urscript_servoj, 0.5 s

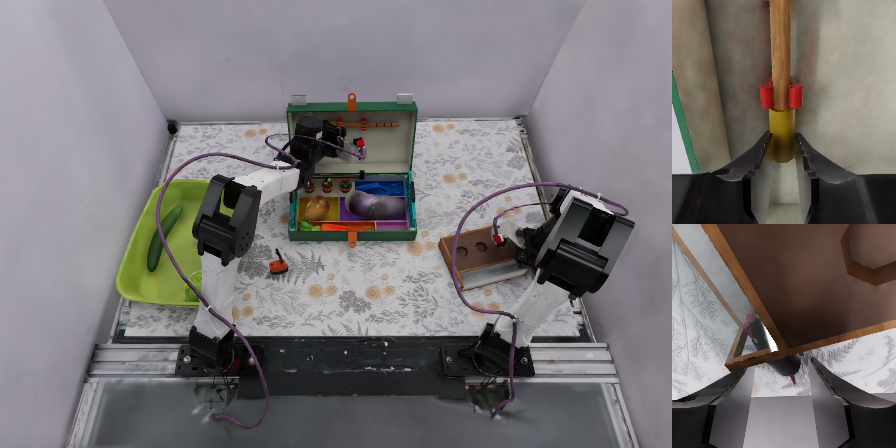R joints -32 104 62 -56 -8 -113, 240 -468 22, -4 17 -98, 99 -16 -6, 42. L joints -25 125 88 16 2 81, 584 62 165, 84 -43 -33, -37 0 -93, 18. Camera -209 11 972, 51 3 -86, 1 -100 -3
servoj([-0.5635, 1.8151, 1.0886, -0.9690, -0.1358, -1.9741]) # right
rq_move(141) # right
servoj([-0.4414, 2.1736, 1.5442, 0.2856, 0.0416, 1.4100]) # left
rq_move(207) # left

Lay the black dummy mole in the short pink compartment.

rq_move(168) # right
servoj([-0.4356, 2.1827, 1.5516, 0.2772, 0.0476, 1.4144]) # left
rq_move(255) # left
